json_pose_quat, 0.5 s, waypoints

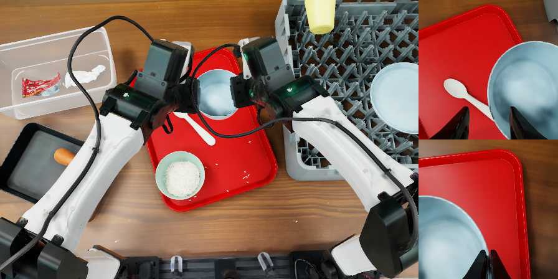R 398 -53 170, 53 27 -81, 25 -96 -15, 5. L 372 69 208, 52 -26 -81, -22 -96 17, 33. Camera 40 23 891, 30 0 -95, -3 -100 -1
{"right": {"position": [0.398, -0.053, 0.170], "rotation": [0.110, -0.945, -0.100, -0.290], "gripper": 0.005}, "left": {"position": [0.372, 0.069, 0.208], "rotation": [0.114, 0.949, -0.082, 0.283], "gripper": 0.033}}

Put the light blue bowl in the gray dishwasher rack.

{"right": {"position": [0.401, -0.091, 0.186], "rotation": [0.117, -0.945, -0.071, -0.298], "gripper": 0.000}, "left": {"position": [0.332, 0.094, 0.205], "rotation": [0.136, 0.934, -0.197, 0.267], "gripper": 0.034}}
